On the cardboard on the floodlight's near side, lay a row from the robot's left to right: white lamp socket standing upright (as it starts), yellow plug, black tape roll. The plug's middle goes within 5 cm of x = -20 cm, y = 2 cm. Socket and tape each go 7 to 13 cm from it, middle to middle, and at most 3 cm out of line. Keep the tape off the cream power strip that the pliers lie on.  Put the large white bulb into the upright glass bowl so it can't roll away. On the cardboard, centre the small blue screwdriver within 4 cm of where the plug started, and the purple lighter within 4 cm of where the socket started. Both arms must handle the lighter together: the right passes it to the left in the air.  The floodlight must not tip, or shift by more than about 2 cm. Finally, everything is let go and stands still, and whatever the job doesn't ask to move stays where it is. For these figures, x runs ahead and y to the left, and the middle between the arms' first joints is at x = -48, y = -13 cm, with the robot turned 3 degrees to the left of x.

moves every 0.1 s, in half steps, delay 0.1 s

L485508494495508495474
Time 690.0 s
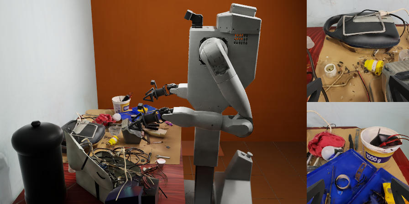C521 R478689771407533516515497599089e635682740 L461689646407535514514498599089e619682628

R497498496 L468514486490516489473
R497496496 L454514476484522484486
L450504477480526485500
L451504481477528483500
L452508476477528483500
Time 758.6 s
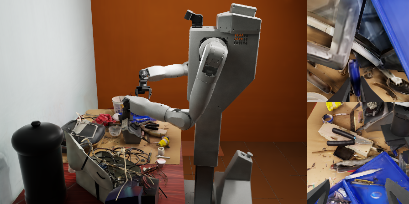C521 R477690755504564423400501495075e580652826 L444733720485598513598513516013e546685657

L500500498500500500488
L500500500500500500488
L502486498
L502472498
L502456498
L499448494
L495464495
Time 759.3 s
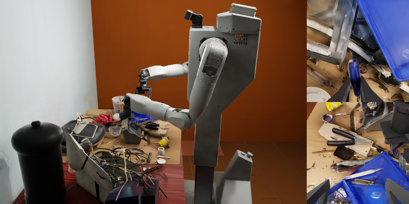C521 R477690755504564423400501495075e580652826 L446728721487598514598511516013e546685657

L492482497
L496494499
hold
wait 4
L489478506
L480456513502502498490
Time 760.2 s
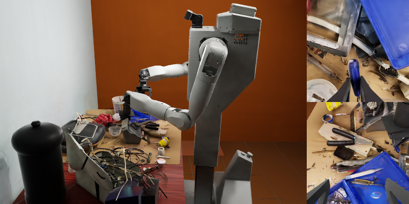C521 R477690755504564423400501495075e580652826 L446725720486598514598512516013e544684656

L457444508502504498490
L441446500502504500490
L444464471500504500490
L455478452502506498490
L469494434501506496490
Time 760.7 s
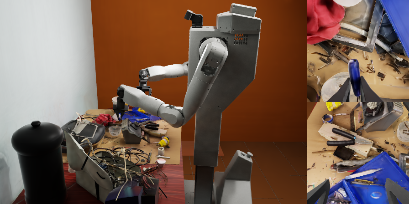C521 R477690755504564423400501495075e580652826 L436713719487598515599511513013e534681655

L475504425
L482506426499504496490
L488504429501506496490e486500441
L490506427501504496490e489500437
L487508419498504498490
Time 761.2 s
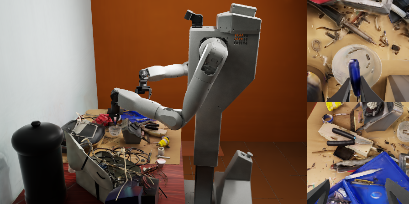C521 R477690755504564423400501495075e580652826 L431714702492598517599506509013e531680645

L487510421500504498490
L492510428502506498490
L496518430e497496434
L498524430499502496490e496494430
L493528420
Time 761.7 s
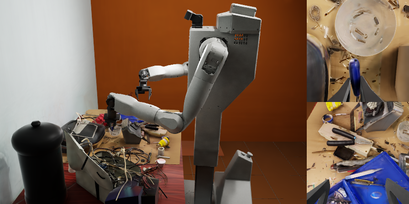C521 R477690755504564423400501495075e580652826 L429717684495598519600504505013e530680632

L487530421
L493542447
L500556460e505498465
L506556483e504498473
L505546491
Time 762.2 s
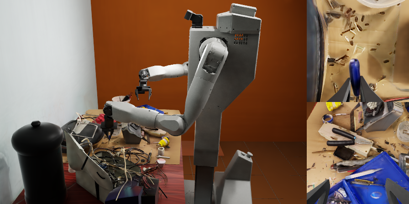C521 R477690755504564423400501495075e580652826 L426726671495598518600504505013e530680622

L497530490
L502522500
L500512502502502500517
L502506502502502500517e499498492
L502502502502500500514e499498492
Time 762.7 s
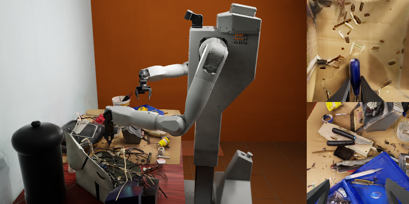C521 R477690755504564423400501495075e580652826 L426732669495598517600504505020e531680621

hold
hold
hold
hold
L502484498
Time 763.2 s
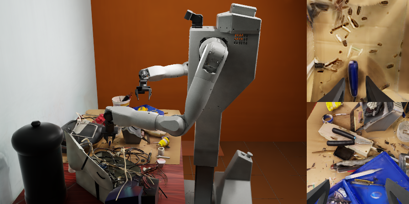C521 R477690755504564423400501495075e580652826 L427732669496598518600504505027e531679620

L501466494
L503450492
L501444490
L499464492e490488469
L497486496e491490477
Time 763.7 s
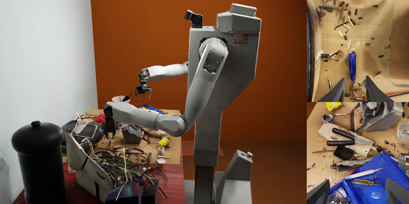C521 R477690755504564423400501495075e580652826 L428724668496598519600503505027e530679617

L497498494
L497500494
hold
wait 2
R476510501502500500500 L511482488
R452518501504498499500 L523466475504502499500
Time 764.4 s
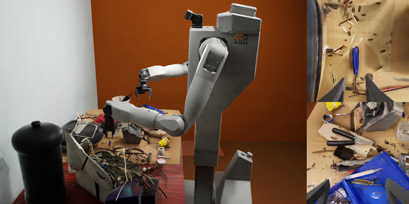C521 R477690756504564423400501495075e579652825 L427722667495598518600504505027e529677613

R431520497504498501500 L532454465508502499500
R426516490504498501500 L530456453506502499500e516484423
R426516490504498501500 L532458457506504499500e513476415
R424516490504498501500 L532454455506502499500
R426518490506496501500 L530452451506500499500
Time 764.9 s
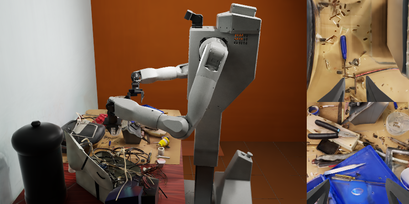C521 R461696756505567426400502494075e565656818 L434711660497597525600503503027e533675601

R426518488506496499500e423496468 L533456459506502499500e516472425
R426516488504498499500e423490470 L538460467506504497500e513464417
R422514493504498501500 L536454455504504499500
R422512493504498501500 L526456452504502499500
R432514489506498501500 L526468466506502497500e512464438
